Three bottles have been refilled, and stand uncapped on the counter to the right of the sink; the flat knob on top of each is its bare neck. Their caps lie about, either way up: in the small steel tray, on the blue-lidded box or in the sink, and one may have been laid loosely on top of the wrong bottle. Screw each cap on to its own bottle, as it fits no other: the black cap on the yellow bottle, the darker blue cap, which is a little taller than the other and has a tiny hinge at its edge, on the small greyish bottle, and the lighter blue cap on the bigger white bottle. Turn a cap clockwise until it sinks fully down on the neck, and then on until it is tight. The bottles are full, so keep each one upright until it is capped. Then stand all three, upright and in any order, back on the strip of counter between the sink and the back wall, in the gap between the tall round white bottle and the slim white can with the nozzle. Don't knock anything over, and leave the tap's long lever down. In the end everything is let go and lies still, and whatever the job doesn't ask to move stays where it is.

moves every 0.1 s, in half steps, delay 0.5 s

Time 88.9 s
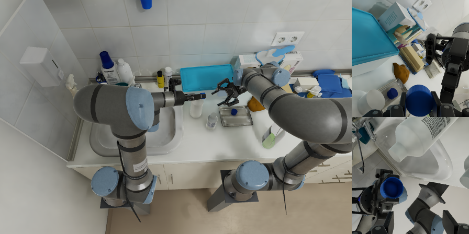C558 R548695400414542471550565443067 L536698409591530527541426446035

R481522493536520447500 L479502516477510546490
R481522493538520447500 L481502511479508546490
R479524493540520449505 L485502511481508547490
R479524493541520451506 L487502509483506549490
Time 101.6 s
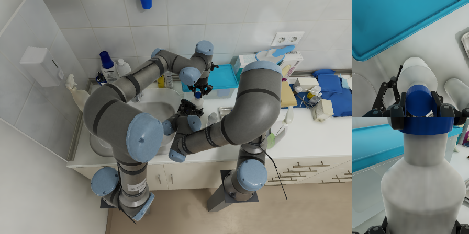C558 R533736420556544571579500438069 L531707417500600500592500461035

L500504500
hold
hold
hold
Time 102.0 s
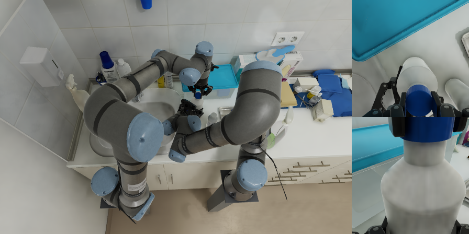C558 R533736420556544571579500438069 L531708417500600500592500461035

L498502500
hold
hold
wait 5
L500510500
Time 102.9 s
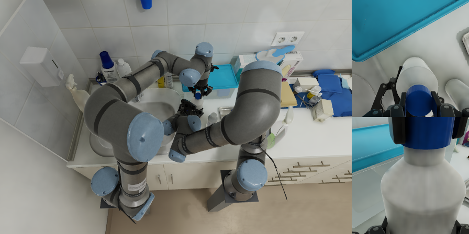C558 R533736420556544571579500438069 L530709417500600500592500461035

L500512500
L500512500
L500512500
L500510500500502500490
L500510500498504500490
L500508500498508502490
L500508498498512502490
L500506498498518502490
L500506498498524502490
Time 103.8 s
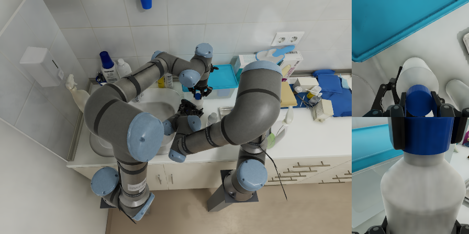C558 R533736420556544571579500438069 L531710417501600501592500461035

L500504498498532500490
L500504498498538500490
L500504498498544500490
L500504498498546500490
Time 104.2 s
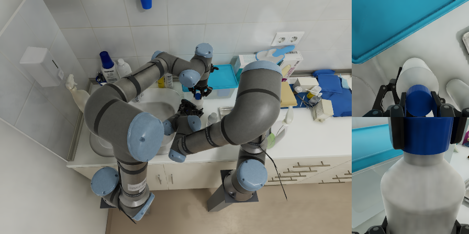C558 R533736420556544571579500438069 L531710417500600500590500457035

L500504498500548500490
L500504498500550500490
L500504500500550500490
L500504500500550500490
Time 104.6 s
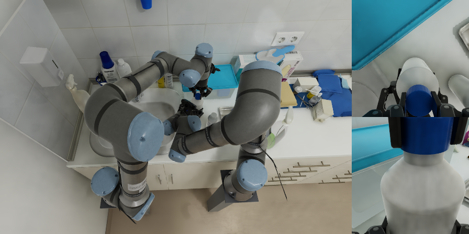C558 R533736420556544571579500438069 L531710417500600500584500445035

L500502500500550500490
L500504500500550500490
L500504500500550500490
L500506500500550500490
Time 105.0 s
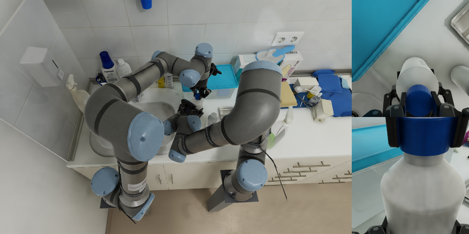C558 R533736420556544571579500438069 L530710417500600500571500430035

L500506500500550500490
L500508500500550500490
L500508500500550500490
L500508500500550500490
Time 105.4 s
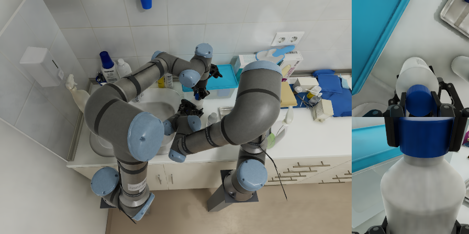C558 R533736420556544571579500438069 L530711417500600500555500416035

L500508500500550500490
L500508500500550500490
L500508500500550500490
L500506500500550500490
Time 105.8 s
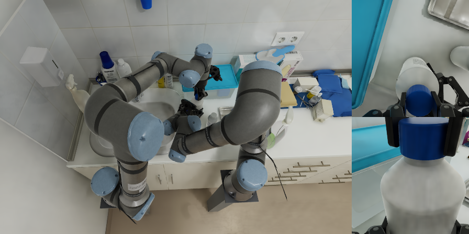C558 R533736420556544571579500438069 L530711417500600500536500407035

L500506500498550502490
L500506500498550502490
L500506500498550502490
L500506500498550502490
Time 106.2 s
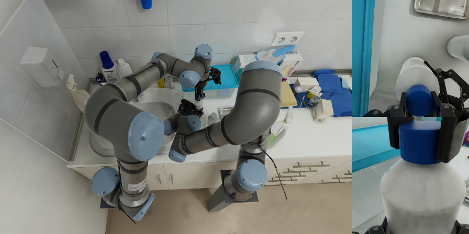C558 R533736420556544571579500438069 L530712417500600500516500401035

L500506500500550500490
L500504500500550500490
L500504500500550500490
L500504498500550500490
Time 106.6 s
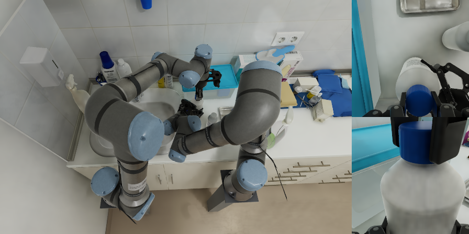C558 R533736420556544571579500438069 L530712417500600500495500400035

L500504498498550500490
L498504498498550500490
L500502498498550500490
L500502498498550500490
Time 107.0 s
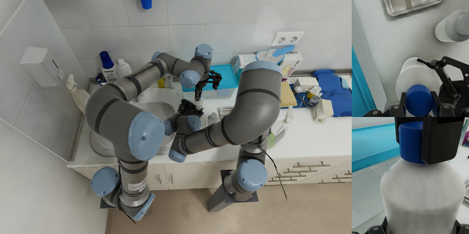C558 R533736420556544571579500438069 L531712417500600500472500404035

L500502498500548500490
L500502500500550500490
L500504500500550500490
L500504500500550502490
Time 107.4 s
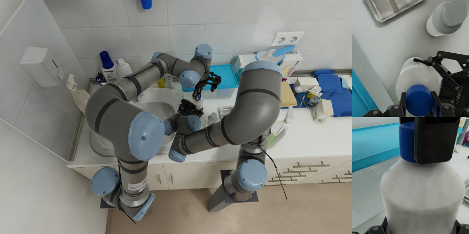C558 R533736420556544571579500438069 L530712417501600500455500411035

L500506500500550502490
L500506500500550502490
L500506500500550502490
L500506500498550500490
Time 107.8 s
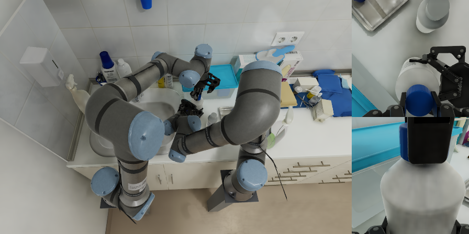C558 R533736420556544571579500438069 L530712417501600500437500422035

L500500500500500500490
L500500500500500500490
L500498500500492500490
L502496500
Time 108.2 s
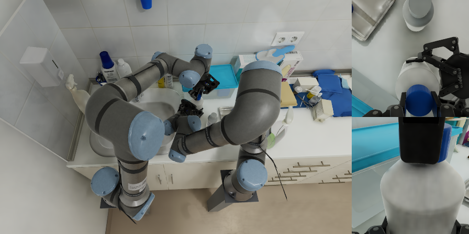C558 R533736420556544571579500438069 L530712417500600500423501437035

L502494500
L502492500
L502492500
L504492500500504500490
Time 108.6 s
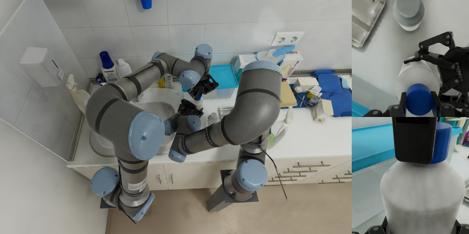C558 R533736420556544571579500438069 L530712417500600501419500442035

L504492500500508498490
L504492502500510498490
L504492502500512498490
L504492502500512498490
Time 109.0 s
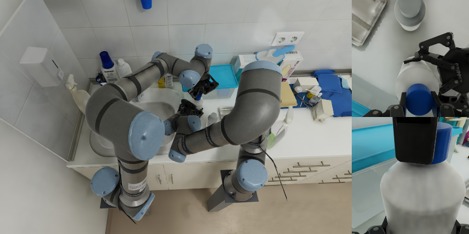C558 R533736420556544571579500438069 L530711417500600500419500441035

L504492502502512500490
L504492502502514500490
L506492502502516500490
L506492502502514498490
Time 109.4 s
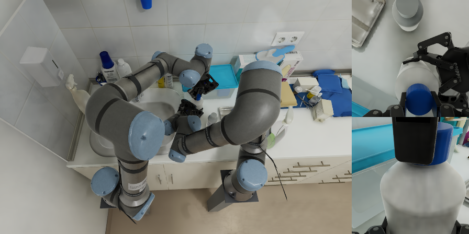C558 R533736420555544571579500438069 L530711417500600500417500444035

L506492502502510498490
L506492502502506498490
L506492502
L506492502
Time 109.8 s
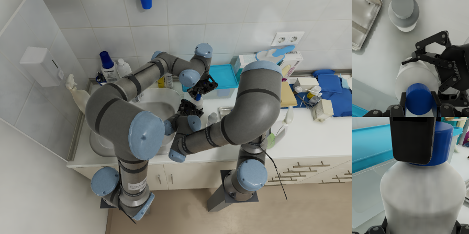C558 R533736420555544571579500438069 L530711417500600500415499448035

L506494502
L506494502
L504494502
L504494500
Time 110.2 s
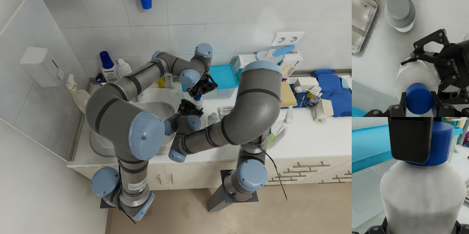C558 R533736420556544571579500438069 L530711417499600500413499451035

L502496500
hold
hold
hold
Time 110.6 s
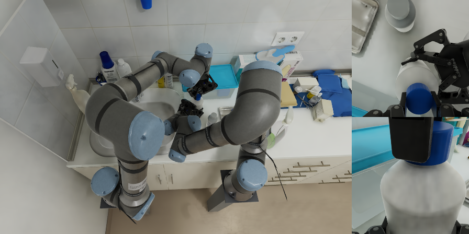C558 R533736421556544571579500438069 L530711417500600500412500452035

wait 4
L500510500500504500490
L500512500500508500490
L500514500500516500490
L498514500500522502490
L498514500498530502490
L496516498498538502490
L500500500500500500490
L500500500500500500490
L500500500500492500490
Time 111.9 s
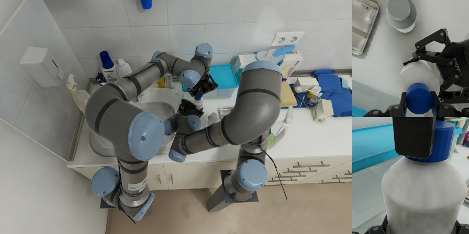C558 R533736420556544571579500438069 L531711418501600501410502456035

hold
hold
L500500500498502502490
L500500498496506504490
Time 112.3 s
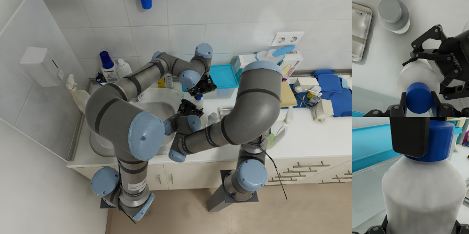C558 R533736420556544571579500438069 L531711418501600501407502464034

L500500498496510504490
L500500498496512502490
L498500500498512502490
L498500500498512502490
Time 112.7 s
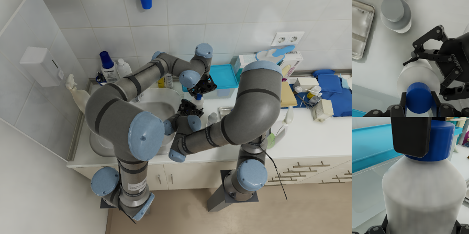C558 R533736420556544571579500438069 L531711418501600502408502462034

L498500500498514500490
L500502502498516500490
L500502502500514500490
L500502502500510500490
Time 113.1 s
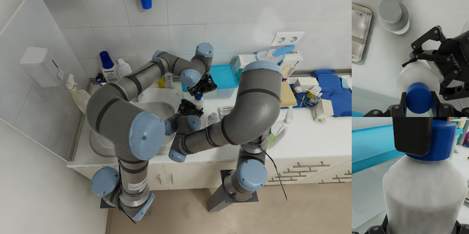C558 R533736421556543571579500438069 L531710418500600500406500466034

hold
hold
hold
L498504500
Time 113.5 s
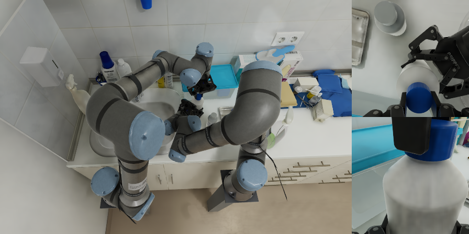C558 R533736421555543571579500438070 L531710417500600500404500472035

L498504500
L498504500
R500502498500500500518 L498504500
R500502498500500500518 L498504500
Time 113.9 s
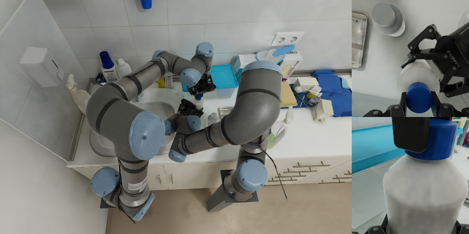C558 R533736421556543571579500438070 L532710418500600500403501474035

R500502498500500500518 L496504500
R500502498500500500518 L498504500
R500500498500500500515 L496504498
L496504498
L496504498
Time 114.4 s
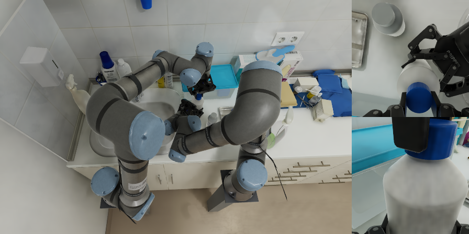C558 R533736421555543571579500438070 L532710418501600500403501474035

L498504498
hold
hold
hold
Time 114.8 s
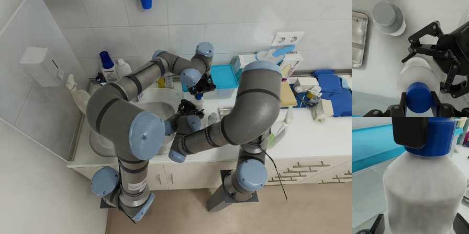C558 R533736420555544571579500438087 L532710418501600501403501474035

hold
R493496492
R487490485
R480486475
R476482472
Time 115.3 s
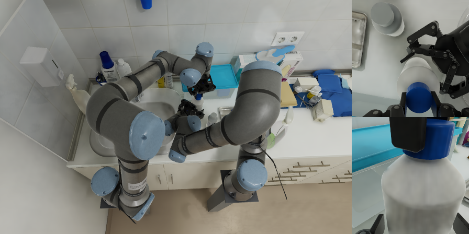C558 R533736420556544571579500438087 L531710418500600500403500474035

R472480470
R472478468
R472478466
R471476464500502502500
R471476464
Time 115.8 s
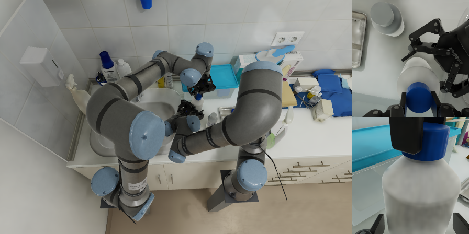C558 R532735418556544571579500438087 L531710418500600500403500474035

R471476464
R474480468
R481482465501504510500 L498494500
R487482463501506516500 L496488500
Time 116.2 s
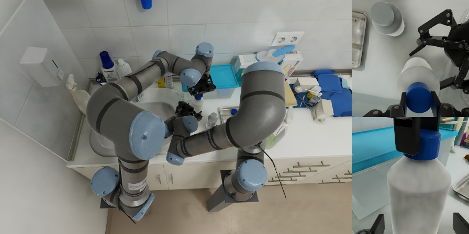C558 R529732414556544571579500438087 L531710418500600500403500474035

R493482460502508522500 L496480500500502500490
R497482456502510526500 L494476500
R499486462502508522500 L494476500
R501488462500510524500 L490476503500506500490
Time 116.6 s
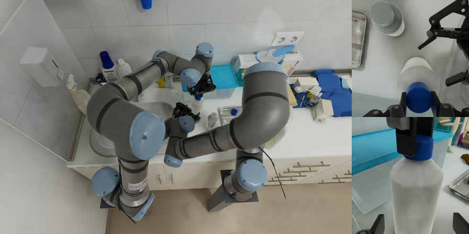C558 R526730410556544570578500438087 L531710418500600500403500474035

R503488462500510526500 L484474503500510500490
R505488458500512528500 L480474503500514500490
R505486458500512530500 L478472504500514500490
R505486456500514530495 L470480504500518500490
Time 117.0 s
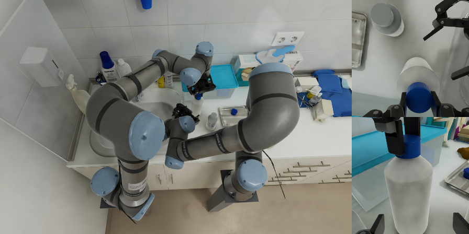C558 R525728405554549569576508435087 L531709418500600500403500475035

R505486456500516530495 L464486505500522500490
R505486456500516532495 L458492507500526500490
R507486455500516530490 L456496505500526500490
R507486459500516528500 L454498507500526500490
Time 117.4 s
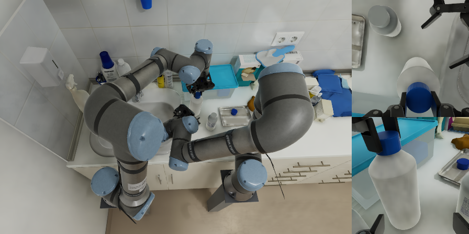C558 R525726400551554566571516432087 L529706418500600500402500479035

R509488461500516528500 L452500507500526500490
R510488465500516526500 L451500510500526500490
R510488467498516526500 L451502510500526500490
R508490471498514522500 L456502507500522500490
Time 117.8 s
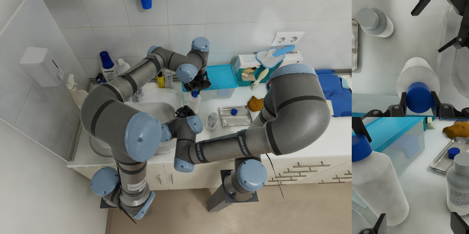C558 R526724395548561563564525427082 L525705419500600500401500488035

R508490475497512520500 L457500509500520500490
R509490481499512518500 L457498511500516500490
R511492483499512516500 L455496513500514500490
R511492485499512516500 L453496513500512500490
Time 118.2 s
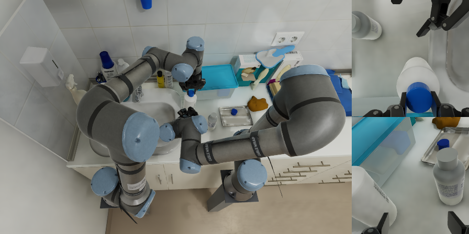C558 R527723390545566560556532423077 L520705420500600500400500499035

R511492487497512516500 L451496516500512500490
R511492487497512516500 L451496516500512500490
R511492489497512514500 L455496513500512500490
R513492491497512514500 L455494515500510500490
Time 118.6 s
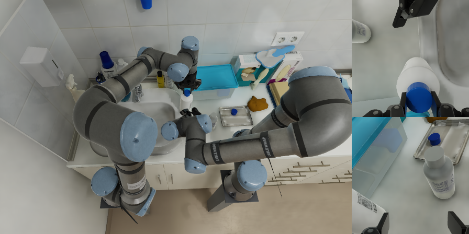C558 R528721388542570557549536420077 L514705421500600499400500507035

R514492493497512514500 L455494515500508500490
R516492495497514514500 L455494515500506500490
R516492495497514514500 L453492517
R516492495497514514500 L453492517500504500490
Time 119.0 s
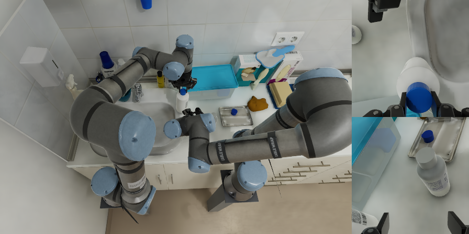C558 R529720386540574555542538418077 L509705423500600499401500512035

R518492495497514514500 L453492517500506500490
R516492497497514514500 L455494515
R518492499497514512500 L455494517
R518492501497514512500 L455494517500506500490
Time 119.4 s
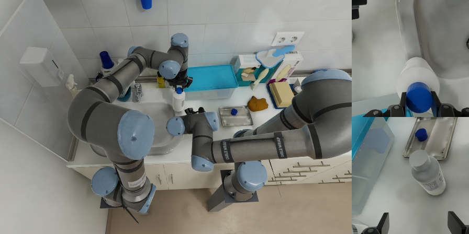C558 R531719385538577552536539415077 L504704425500600499401500516035

R520492503497514512500 L455494519500506500490
R520492505497514512500 L455494521500506500490
R521492507495514512500 L455492521500506500490
R521492507495516512500 L455492521500506500490
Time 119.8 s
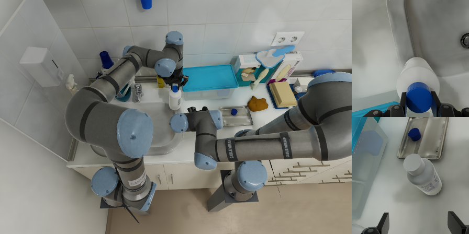C558 R533718384537579548528540413077 L498703427500600499402500518035

R521492507495514512500 L457492521502506500490
R521490509495514512495 L460492523502508500490
R523488510495516512495 L460492525502510500490
R523488512495516512495 L460494527500512500490
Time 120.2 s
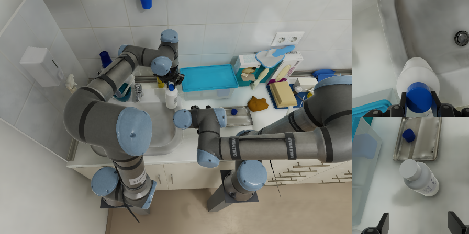C558 R535717385535582545521540411077 L493703429500600499402500520035

R525488514495518512490 L458494529500514500490
R525488516495518512500 L458496529500514500490
R527488516495518512500 L458498529500514500490
R521490515497514510500 L466498525500510500490
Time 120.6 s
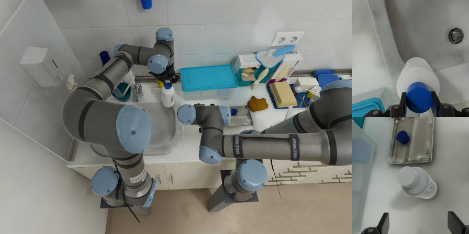C558 R538717385534585541514539409077 L488702432500600500403500523035

R523490516495514510500 L468500526500512500490
R526490520495516510500 L468500526500512500490
R530488524495518510500 L466500530500514500490
R532488526493518511500 L464500533500516500490
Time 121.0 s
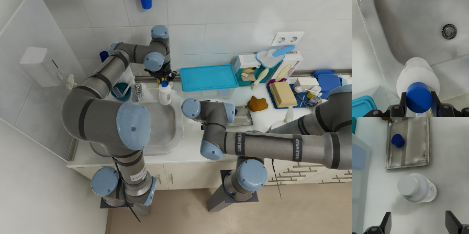C558 R541715387533587537505537407068 L483701435500600500404500528035

R534488528493520511500 L464502535500516500490
R532488526493518511500 L466502532500514500490
R532490526495518510500 L468502532500514500490
R532490528495520510500 L468502532500512500490
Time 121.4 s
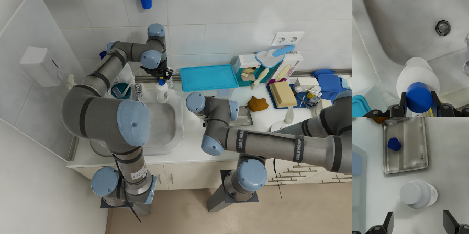C558 R545714389531589533498535406067 L480701439500600500406500533035

R534492530495520510500 L468502532500510500490
R536492529493520511500 L468504532500510500490
R536492531493520509500 L468504534498508500490
R534492528493520509500 L470504532498508500490
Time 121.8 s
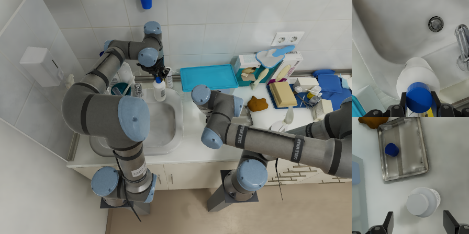C558 R549713392530591528489532406067 L476701443500600500408500539035

R534494528495520508500 L470504530498506500490
R534496528495520508500 L472504530
R536496529495522508500 L470504530
R536498531495522508500 L470504530500502500490
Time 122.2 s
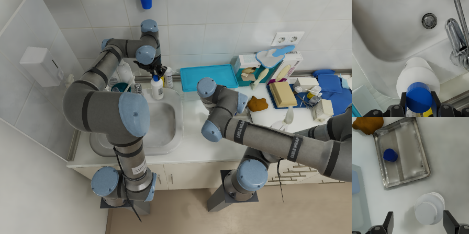C558 R553712395528593523480529406067 L472702446500600500410500543035

R538498531495524510500 L470504532
R530498526495520508500 L476504526
R530502526497520508500 L476504526
R532504526497520508500 L476504526
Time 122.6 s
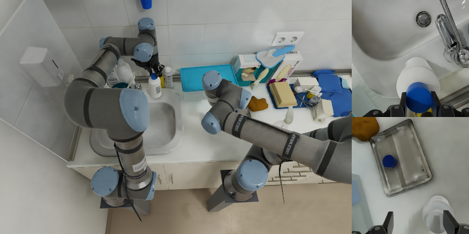C558 R558712398527595517470525408067 L468702451500600500411500546035

R534506526497522508500 L474504528
R536508528497524508500 L472504530
R536508528497524508500 L472504530
R538510527497526510495 L472504530
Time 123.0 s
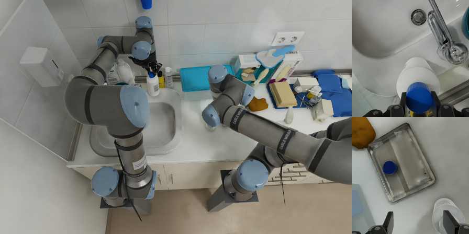C558 R562712401525596513462522410067 L465703454500600500411500546035

R538514527497526510495 L472504528
R538516527497526510495 L472504528
R538518525497528510490 L470504528
R534518524499526508500 L472504528
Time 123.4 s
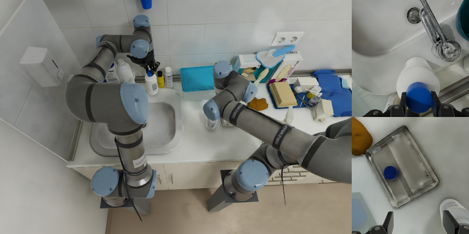C558 R566713404523597510453519414067 L462703457500600500411500546035

R534520524499526508500 L472504526
R532524522501526510500 L472504526
R534526522501526510500 L472504526
R533528520501526510500 L472504526
